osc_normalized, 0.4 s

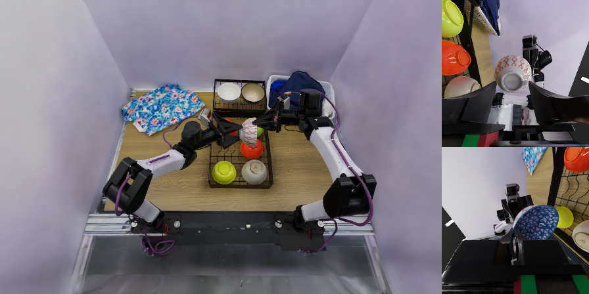R 316 -102 299, 30 92 -26, -10 -24 -96, 4. L 307 -35 246, 49 -87 -2, 1 -2 100, 78. Camera -162 36 949, 49 -1 -87, 0 -100 1

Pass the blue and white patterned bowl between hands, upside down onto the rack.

[0.003, -0.006, -0.005, -0.003, 0.003, -0.004, 1.00, 0.002, 0.000, -0.002, 0.005, -0.001, 0.002, 0.13]
